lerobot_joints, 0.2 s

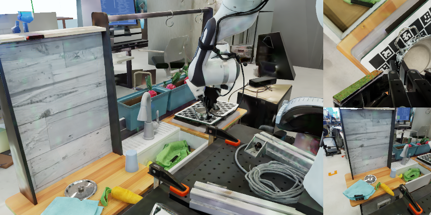R joints -32 64 -5 -90 7 167 85, 554 -437 65, 15 -16 -98, 80 -57 21, 7. Camera -7 520 554, 61 -69 -38, -75 -66 0
{"j1.pos": -32.5, "j2.pos": 63.5, "j3.pos": -5.5, "j4.pos": -90.1, "j5.pos": 6.8, "j6.pos": 166.7, "j7.pos": 85.1, "grip.pos": 8}

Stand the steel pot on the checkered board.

{"j1.pos": -33.4, "j2.pos": 63.8, "j3.pos": -4.5, "j4.pos": -89.6, "j5.pos": 7.4, "j6.pos": 166.6, "j7.pos": 83.7, "grip.pos": 0}
